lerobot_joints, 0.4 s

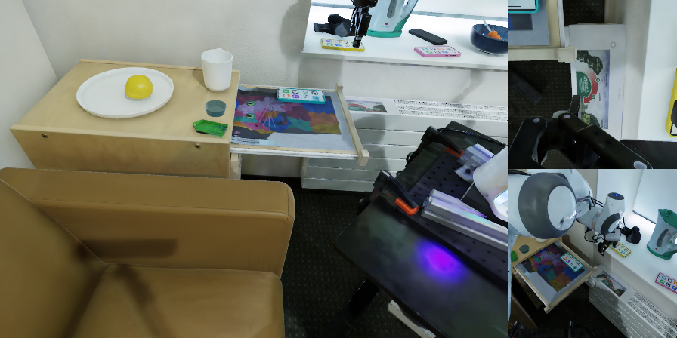R joints -10 39 -20 -104 18 140 98, 567 -312 101, 0 0 -100, 65 -76 0, 89. Camera 99 624 490, 47 -51 -72, -69 -72 6
{"j1.pos": -10.2, "j2.pos": 38.8, "j3.pos": -20.0, "j4.pos": -103.6, "j5.pos": 18.2, "j6.pos": 140.1, "j7.pos": 97.6, "grip.pos": 100}

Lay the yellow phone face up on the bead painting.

{"j1.pos": -15.7, "j2.pos": 49.1, "j3.pos": -19.8, "j4.pos": -83.5, "j5.pos": 18.0, "j6.pos": 129.6, "j7.pos": 97.2, "grip.pos": 100}
